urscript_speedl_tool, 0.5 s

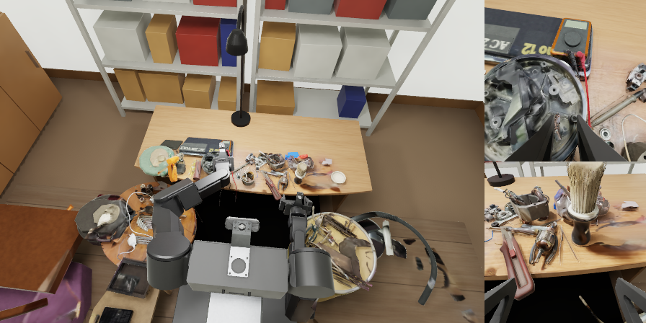R 277 1205 603, 8 39 92, 100 3 -10, 99. L -68 1186 790, -3 75 66, 100 -3 8, 23. Camera 1283, 2 83 56, 100 -2 0

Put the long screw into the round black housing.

speedl(in_tool([0.000, 0.000, 0.000, 0.00, 0.00, 0.00]), a=5) # right
rq_move(3) # right
speedl(in_tool([0.005, 0.129, 0.019, -0.25, -0.12, 0.42]), a=5) # left
rq_move(186) # left
